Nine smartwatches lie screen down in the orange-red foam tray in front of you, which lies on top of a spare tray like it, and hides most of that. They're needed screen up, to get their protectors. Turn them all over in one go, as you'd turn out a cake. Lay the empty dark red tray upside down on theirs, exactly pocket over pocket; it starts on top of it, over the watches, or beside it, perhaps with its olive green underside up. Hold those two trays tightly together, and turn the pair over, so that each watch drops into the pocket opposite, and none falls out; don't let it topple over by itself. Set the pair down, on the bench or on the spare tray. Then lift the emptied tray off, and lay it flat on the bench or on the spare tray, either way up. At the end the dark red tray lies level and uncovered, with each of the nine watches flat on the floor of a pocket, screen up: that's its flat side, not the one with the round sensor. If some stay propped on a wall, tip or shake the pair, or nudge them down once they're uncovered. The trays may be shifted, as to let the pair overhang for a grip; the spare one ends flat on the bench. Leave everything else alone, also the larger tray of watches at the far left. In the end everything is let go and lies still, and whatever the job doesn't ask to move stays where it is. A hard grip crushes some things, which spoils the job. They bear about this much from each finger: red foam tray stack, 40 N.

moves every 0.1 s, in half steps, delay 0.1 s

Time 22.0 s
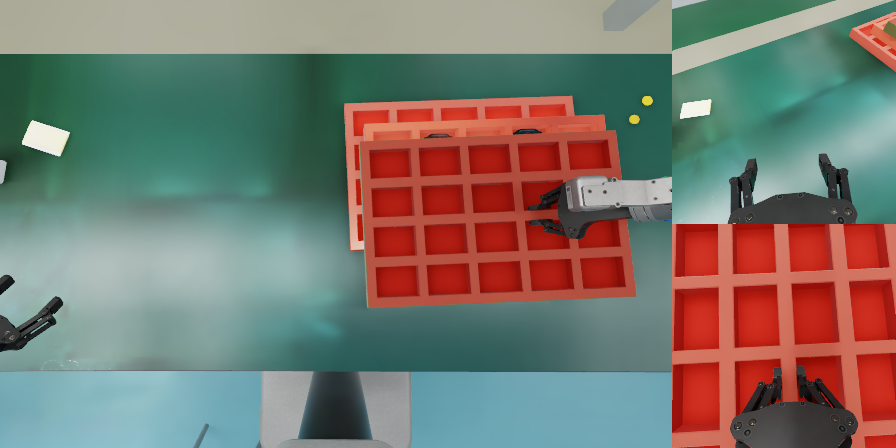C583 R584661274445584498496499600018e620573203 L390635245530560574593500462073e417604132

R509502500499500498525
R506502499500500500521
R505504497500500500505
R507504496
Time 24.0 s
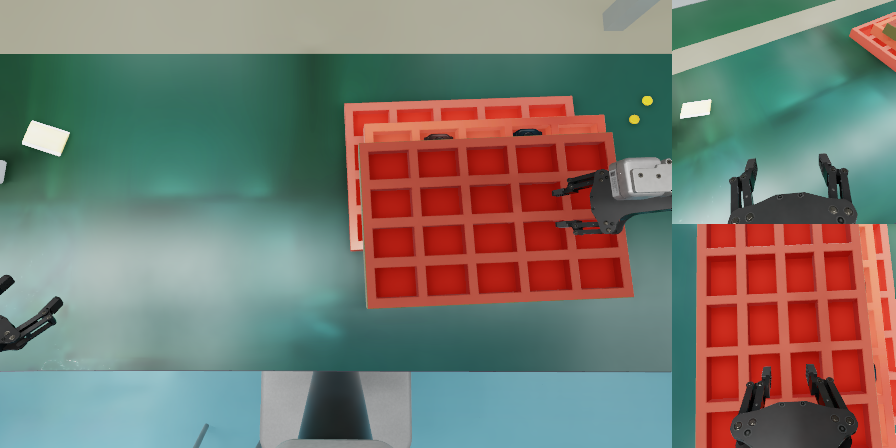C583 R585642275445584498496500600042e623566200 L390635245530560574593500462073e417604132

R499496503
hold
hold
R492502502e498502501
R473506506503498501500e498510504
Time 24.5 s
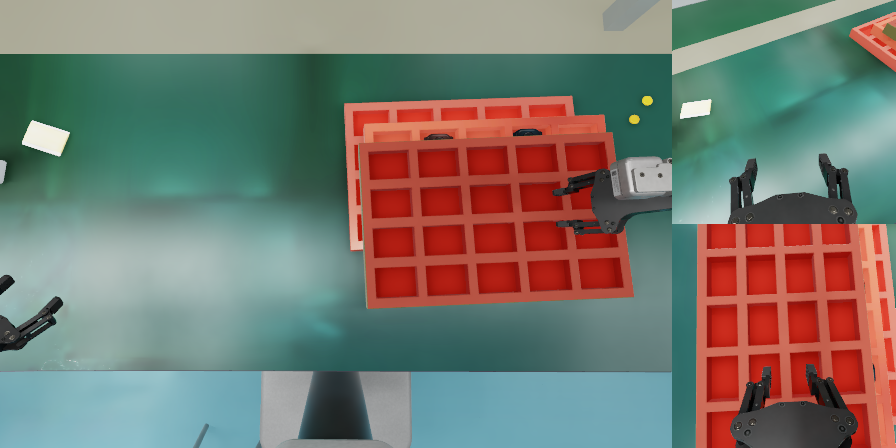C583 R585641275445584498496500600042e623566200 L390635245530560574593500462073e417604132

R448514509505496504500e493520508
R423522510508494509500e490532510
R402528510509492511500e485544511
R382528507511494515500e482556508
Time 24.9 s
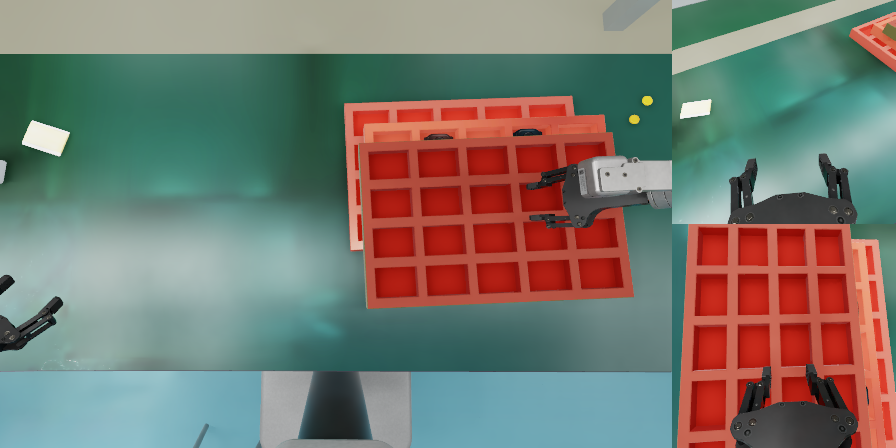C583 R571645278441581501493493600042e621572201 L390635245530560574593500462073e417604132

R366522507514496520500e477566499
R363516502516500523500e474574492
R364506504515506526500e470578480
R375496502516512528500e465582467
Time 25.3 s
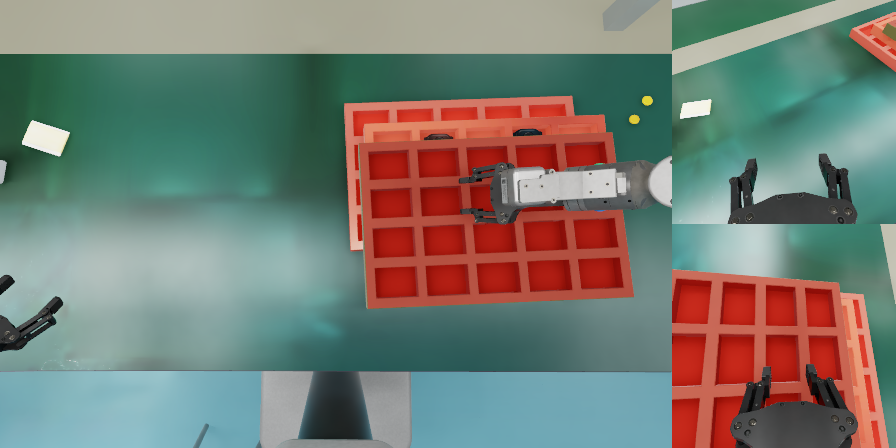C583 R541647282428569514498478598042e615588198 L390635245530560574593500462073e417604132

R393484506519520529500e462584450
R421476511517528530500e460580433
R455472514516534528500e455572422
R492472518516542523500e454564411
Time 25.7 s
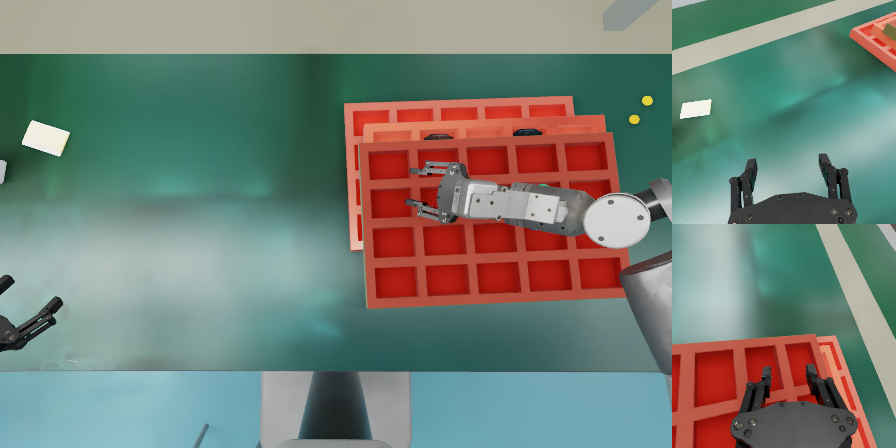C583 R527641286422552535520468593042e608601187 L390635245530560574593500462073e417604132

R529476518513548518500e453552400
R565482513511552512500e452538396
R594490507508554507500e453524393
R614498495505554501500e455512397
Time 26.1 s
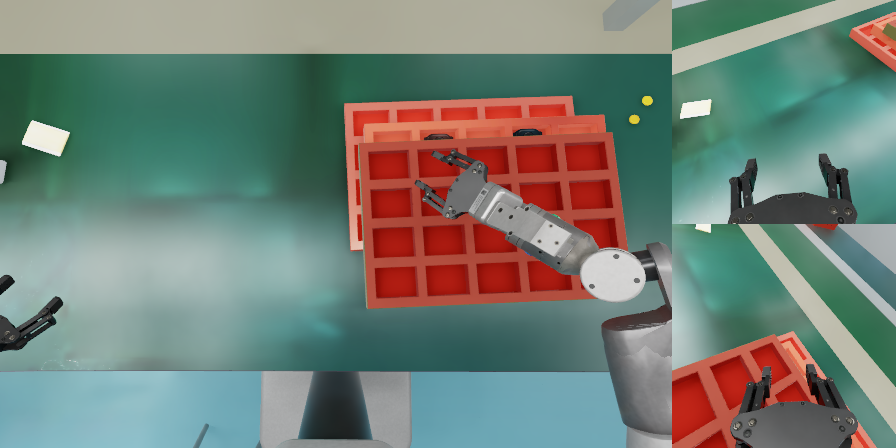C583 R542636290440540569558462572042e598609166 L390635245530560574593500462073e417604132

R626502486504552495500e456502403
R626506474502546492500e461494412
R617506468501540493500e466488425
R601506468500534491500e472486438
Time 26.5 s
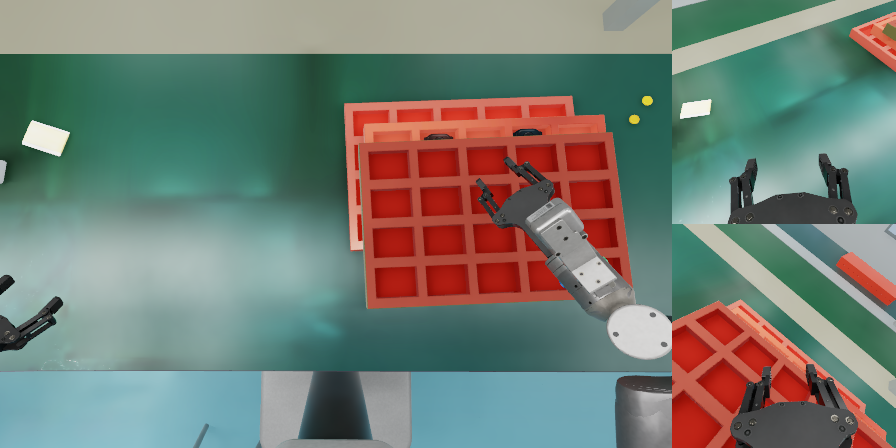C583 R565636287465541584574458552042e591610152 L390635245530560574593500462073e417604132

R575506471500524491500e479488455
R544504480500514496500e487492473
R517502490499506498500e495496487
R502502496
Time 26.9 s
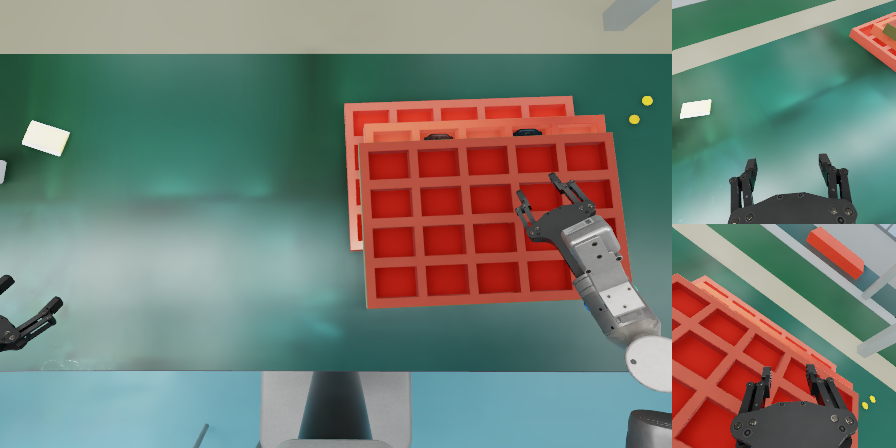C583 R575636283477542588578455543042e588608144 L390635245530560574593500462073e417604132

hold
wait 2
R497506470505500488506
R493508439512500477506
R490512439511498482500
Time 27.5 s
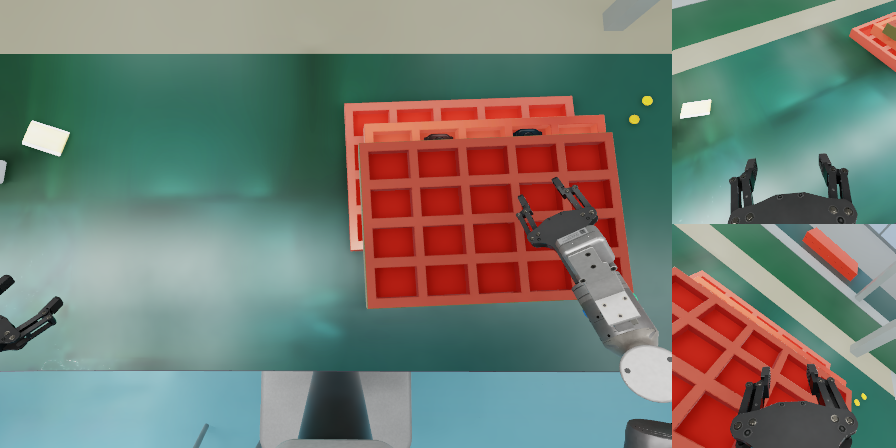C583 R575636278481539590574445540046e585605139 L390635245530560574593500462073e417604132

R489514437508498482506
R491510432512500477506
R488512438509500483500
R489516437506500483507
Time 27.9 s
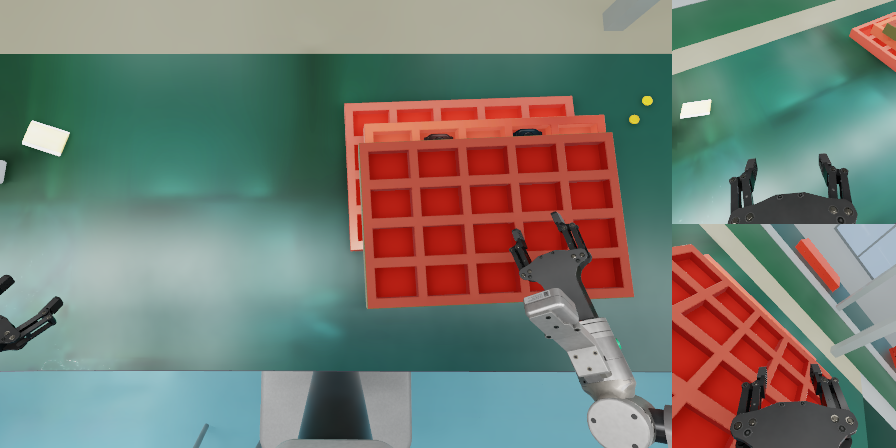C583 R573638265486533593563430534053e579595125 L390635245530560574593500462073e417604132

R489510433512498477506
R490512439508498482500
R491516436506500483506
R490512430512500477506
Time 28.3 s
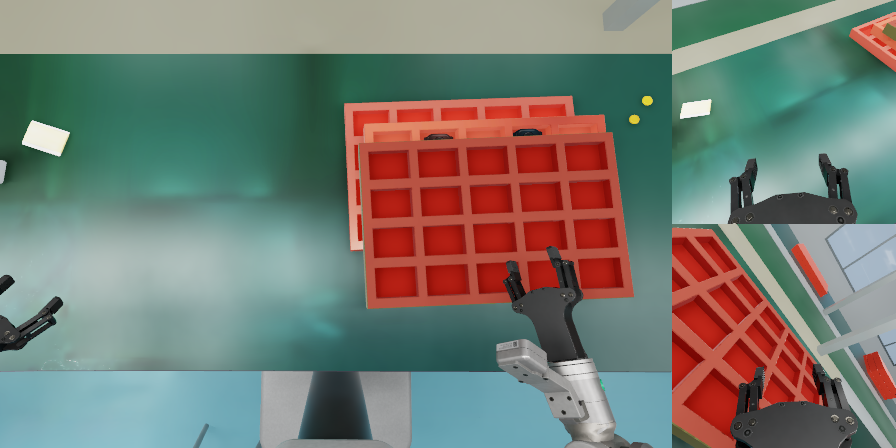C583 R572638255490527596552419528059e574587118 L390635245530560574593500462073e417604132

R490518439509500483500
R491520440508500482506
R492518433513500474505
R493520447507500484500
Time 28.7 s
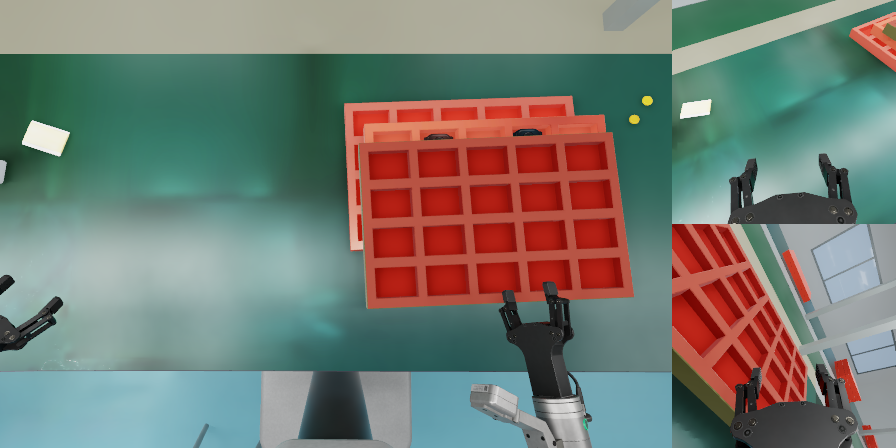C583 R570641241494518598536409519067e568580113 L390635245530560574593500462073e417604132

R494532453506500483505
R493536451515498473500
R495558459515500473500e502530512
R498562480514500476500e513546523
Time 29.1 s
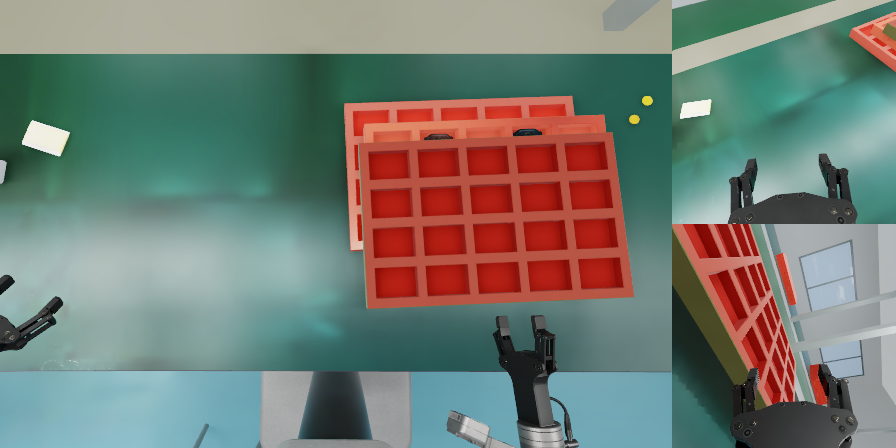C583 R570648232496510599520403511071e565581113 L390635245530560574593500462073e417604132

R494548494510498481500
R497538499508500486500
R499532503507500489500
R499532505504500491500e515528519
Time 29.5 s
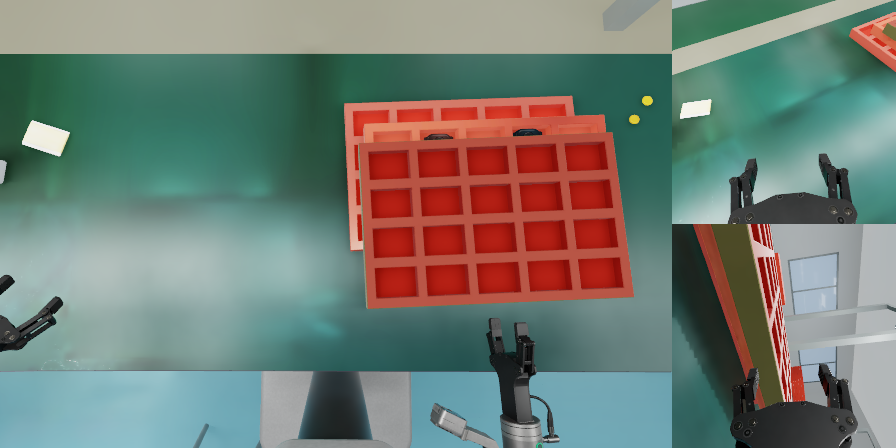C583 R569656231496504600508400504071e567588117 L390635245530560574593500462073e417604132

R499524505503500494500e519522517
R498518504504498495500
R499516503504498495500
R499516503503500494500
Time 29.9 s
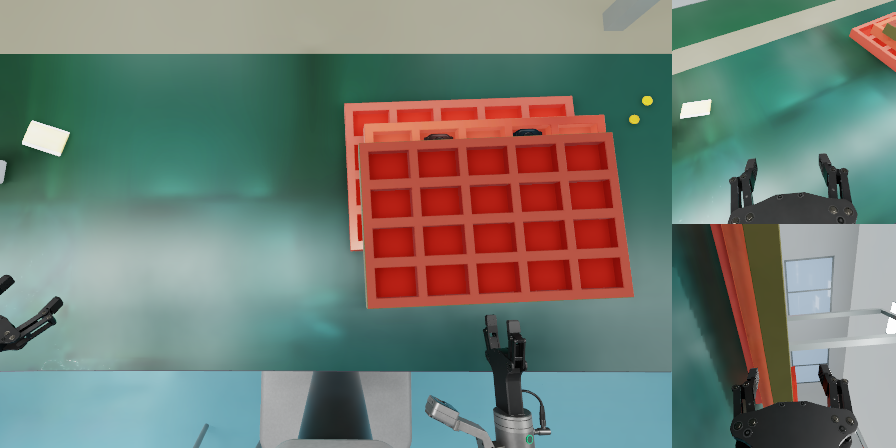C583 R569660232496502600504400502071e568592120 L390635245530560574593500462073e417604132

R499514503
R498514504502500496500
R499510503
R499506503e510506506
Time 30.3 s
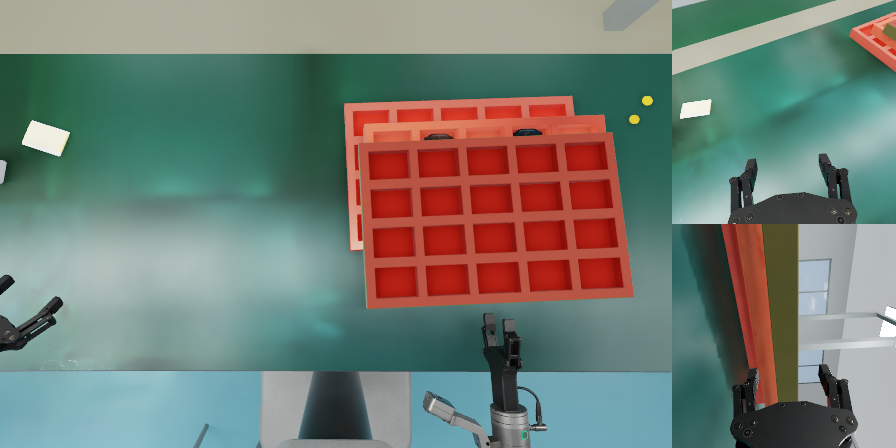C583 R569663232496500600500400500071e568595121 L390635245530560574593500462073e417604132

Re511502503
hold
hold
hold
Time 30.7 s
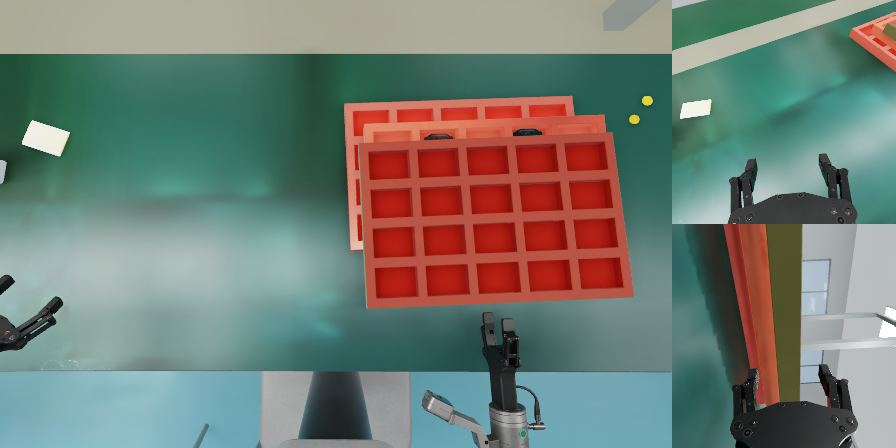C583 R569663232496500600500400500071e569596122 L390635245530560574593500462073e417604132

hold
R500498521502500499491
R499498535500500500491
R501496538500500500494
R500494521
R501496518502500499481
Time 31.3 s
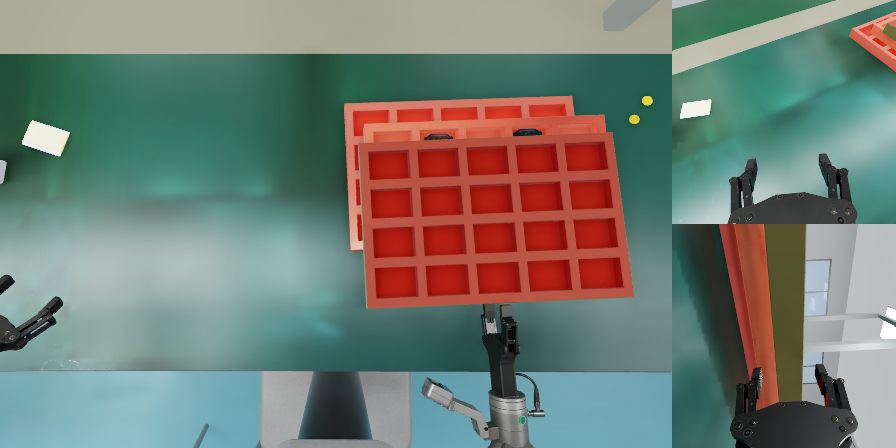C583 R569662238496500600500400500063e569598124 L390635245530560574593500462073e417604132

R499500519500500500481
R500500521500500500488
R498498517
R498498517
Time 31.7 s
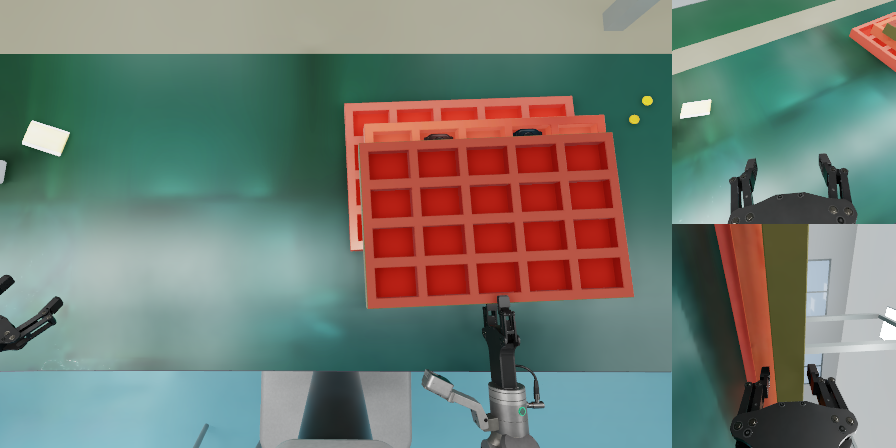C583 R569663242496500600500400500045e569599125 L390635245530560574593500462073e417604132

R499498514
R499500514
R500500512
R499500507500500500460
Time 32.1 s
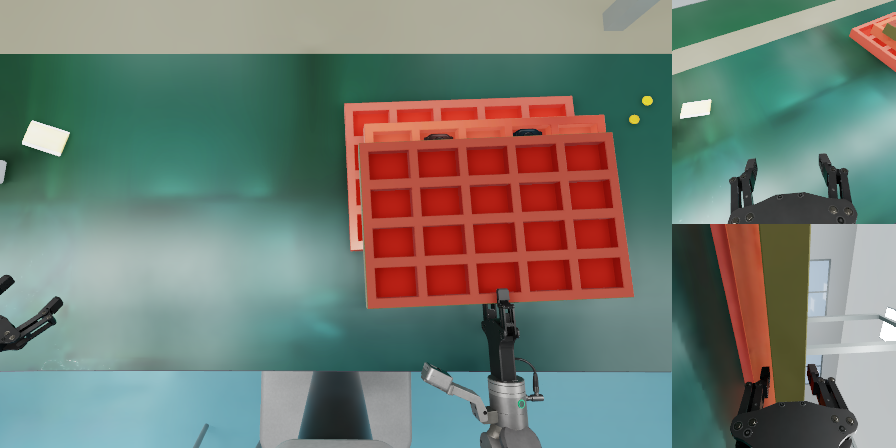C583 R569662244496500600500400500045e570600126 L390635245530560574593500462073e417604132

R499500503500500500460
R500500500500500500469
R501498502500500500469
R501498502500500500469
